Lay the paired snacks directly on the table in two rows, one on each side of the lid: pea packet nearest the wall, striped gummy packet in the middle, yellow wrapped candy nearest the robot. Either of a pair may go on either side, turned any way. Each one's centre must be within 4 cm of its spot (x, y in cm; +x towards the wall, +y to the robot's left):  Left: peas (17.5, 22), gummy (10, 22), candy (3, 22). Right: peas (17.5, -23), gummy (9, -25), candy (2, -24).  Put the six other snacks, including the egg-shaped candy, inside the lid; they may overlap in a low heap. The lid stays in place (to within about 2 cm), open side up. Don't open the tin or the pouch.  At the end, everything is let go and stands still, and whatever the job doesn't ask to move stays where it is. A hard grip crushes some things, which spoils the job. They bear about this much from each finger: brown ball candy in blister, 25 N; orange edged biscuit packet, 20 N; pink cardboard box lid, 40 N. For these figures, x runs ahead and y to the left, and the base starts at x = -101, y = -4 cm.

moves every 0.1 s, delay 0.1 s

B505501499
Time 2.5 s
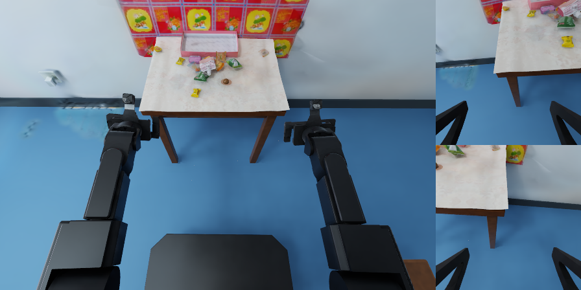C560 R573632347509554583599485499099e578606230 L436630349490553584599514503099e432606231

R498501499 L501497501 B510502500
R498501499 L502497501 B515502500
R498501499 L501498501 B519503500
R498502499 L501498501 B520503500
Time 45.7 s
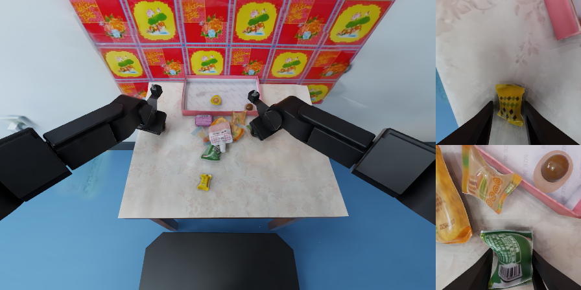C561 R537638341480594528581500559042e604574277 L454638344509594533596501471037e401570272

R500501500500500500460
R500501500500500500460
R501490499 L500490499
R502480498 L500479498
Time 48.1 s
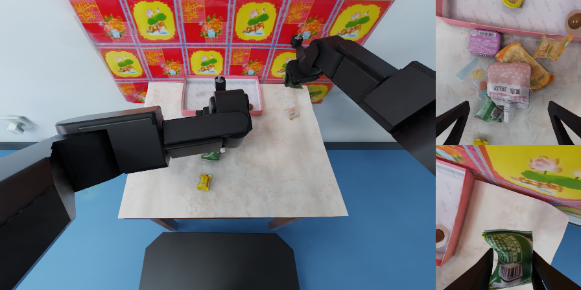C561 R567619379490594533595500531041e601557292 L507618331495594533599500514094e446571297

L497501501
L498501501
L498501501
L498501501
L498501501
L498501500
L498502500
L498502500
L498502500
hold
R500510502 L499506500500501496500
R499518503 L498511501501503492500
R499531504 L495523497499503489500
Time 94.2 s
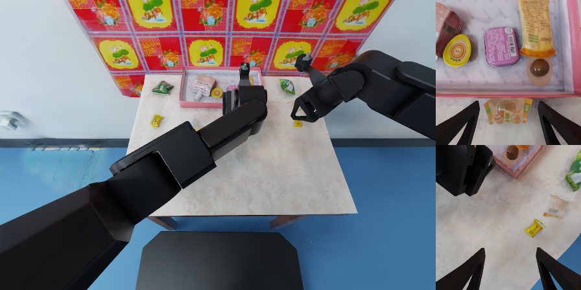C560 R557600336479594527578500563061e626545272 L520623358499583555600501500070e461583289

L500508496
L500508496
L500508495
L499508495
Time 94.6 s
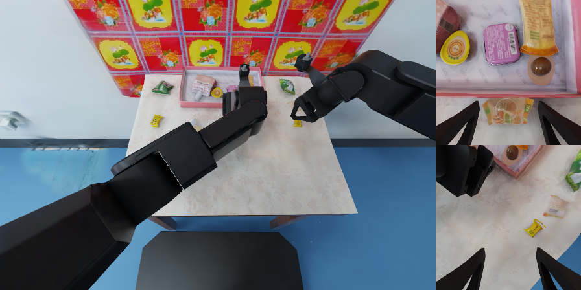C560 R557600336479594527578500563061e626545272 L520623358499583555600500501070e462584288

L499508496
L499505498
L499503500
hold
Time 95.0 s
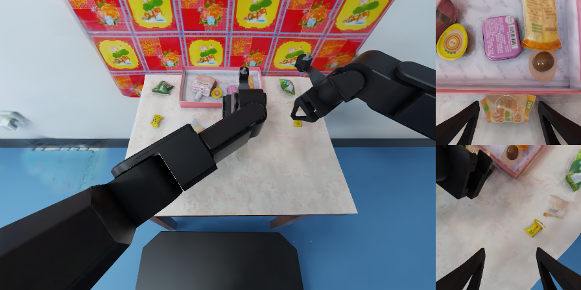C560 R557600336479594527578500563061e626545272 L520625357499584554600500501070e462584288

hold
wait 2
L500501500500500500460
L500501500500500500460
L500501500500500500460
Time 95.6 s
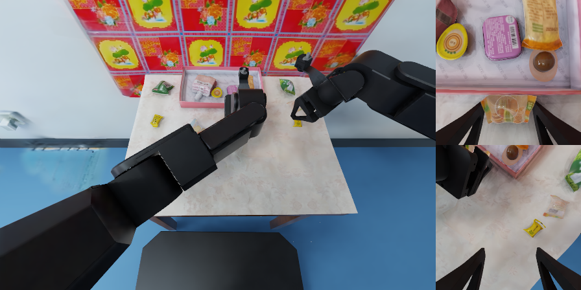C560 R557600336479594527578500563061e626545272 L519625357499584554600500501046e462584288

L500501500500500500460
L500501500500500500460
L500501500500500500460
L500490498
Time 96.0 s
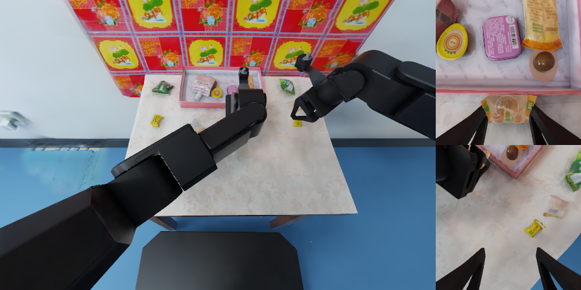C560 R557600336479594527578500563061e626545272 L519625357499584554600500501046e462584288

L500479496
L496461496498502501490
L490448498497504501490
R490501500 L458451513497505502490
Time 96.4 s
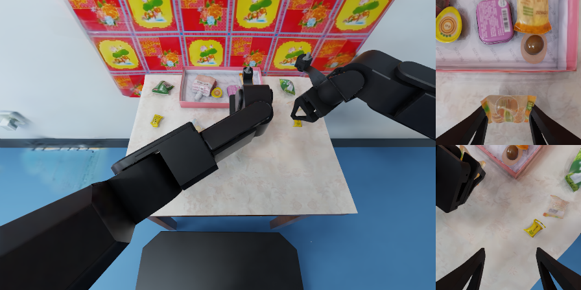C560 R557600336479594527578500563061e625546273 L524615350503590544600498498046e458580291

R479502500 L423470519494503504490e426470523
R458502499 L401492519491500505490e414473513
R441503497 L400493521493501506490
R426503497501497502500 L410493516492502504490
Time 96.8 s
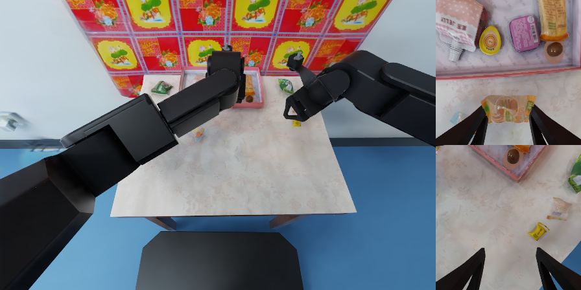C561 R544604334480594527579499561061e617553277 L497612351503595530600499491046e437574294

R423504497501497501500 L412493515492502503490
R421506496500497501500 L409495516492501504490e436468494
R423508498 L405497517492499504490e439463494
R428512500e437509532 L411496518494499507490
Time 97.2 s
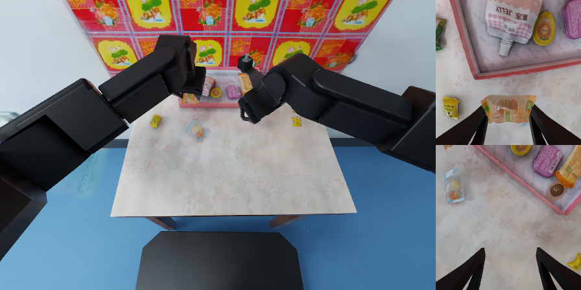C561 R515606333478593528578500562061e597560290 L473611354507599515598496482046e418567292

R430513500e436505528 L421501513494497506490
R441511501 L443502507495497504490
R448512500 L453498507497497503490e477474499
R467511502 L465495506500497503490e480472502
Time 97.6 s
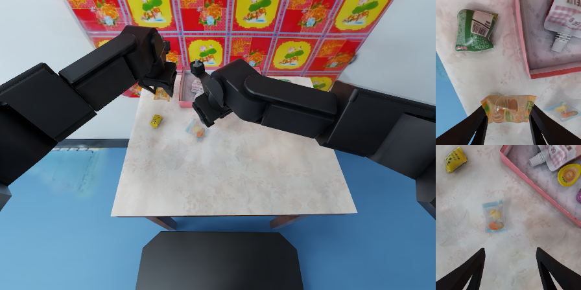C561 R490609332478594527577500563061e576563299 L459613356508600505598493481046e409560291

R478508502 L465493507502497507490
R491505502e489496505 L474497502501497504490
R497505503e496495504 L478499500500497503490
R499502501 L478499501500497503490
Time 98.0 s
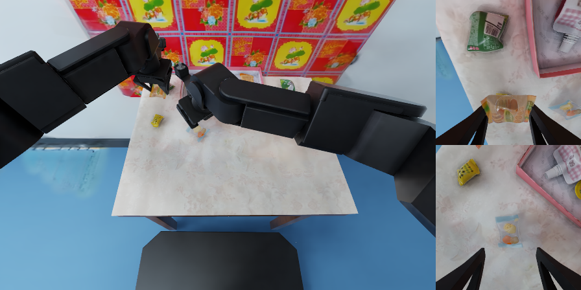C560 R487607336479594528578499562061e571559303 L458608361504600507598497480046e408552297

R499503501 L478499501501497503490
R499503500 L481498502501497502490
R499503500 L488498501
R498503499 L497498501
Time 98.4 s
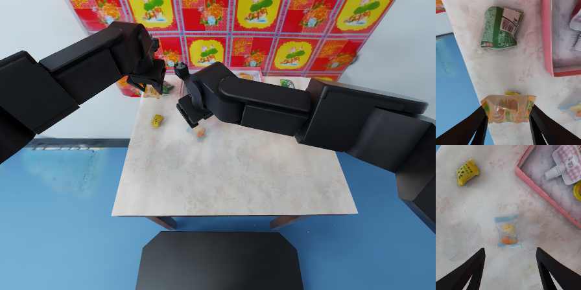C560 R488607337479594528579499562061e571559304 L452608361502600507598500483046e406551296

R498502499
R498502498
R499502499
hold
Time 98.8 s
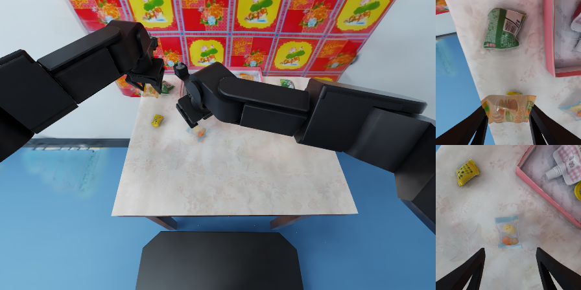C560 R487607337479594528579499562061e571560303 L452608362502600507599500483046e406551296

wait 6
R500507500504498504500 L500509503
R500514500508497507500 L501517506
R503526496511496511500 L502531506
R506533497515495513500 L507541505e517507509
R507538497508497507500 L514543499497501499490e519508509
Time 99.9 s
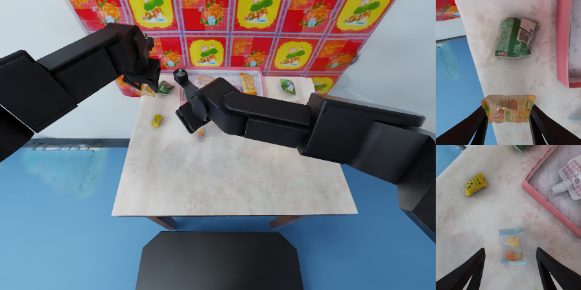C560 R484614338462582542574500567061e573565299 L447614366501599511599500486046e406551296

R504539499 L520537497497503501490
R502531506 L526525500498503498490
R500524505 L527523498498503498490
R500515500 L525519496498503498490
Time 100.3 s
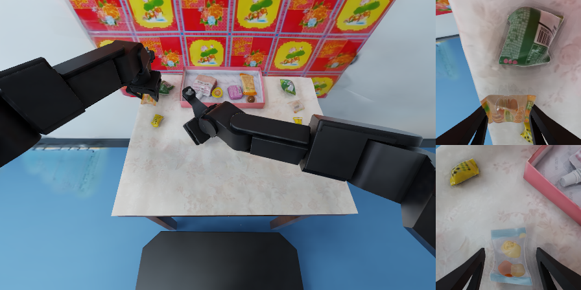C560 R485625339461581543574499568061e575571295 L446623366499600510599502486046e408552297

R501509498 L524514495498503498490
R500503499 L525509497499503498490
R500502499 L526508497499503497490
R500503499 L527508496499504497490
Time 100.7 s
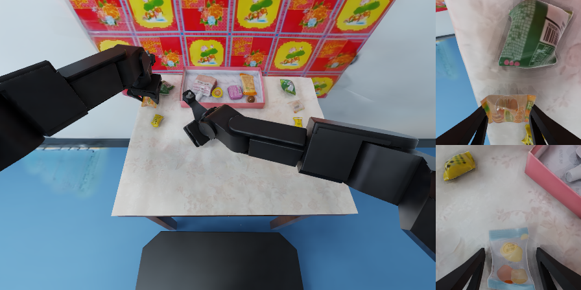C560 R485626339462582543574499567061e575572294 L445624366499600509599503486046e410553297

R500502499 L526508496499504498490
R500503499 L521507497499503498490
R500502499 L512504499
L503503499
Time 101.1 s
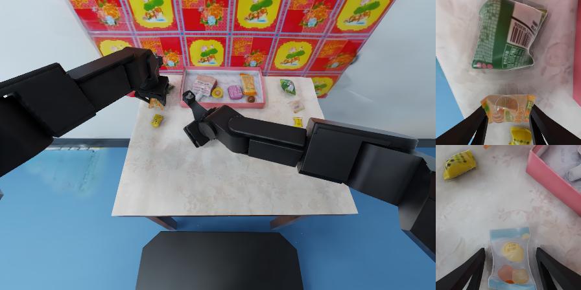C560 R485627338462582542574500568061e575572294 L452626365501600508598500483046e412554298

L501503499
L501502499
L501503499
L501502499
L501502499
L501502499
L501502499
L501502499
L501502499
L501502499
R500501500500500500460 L501502499499500500514
R500501500500500500460 L501502499499500500512
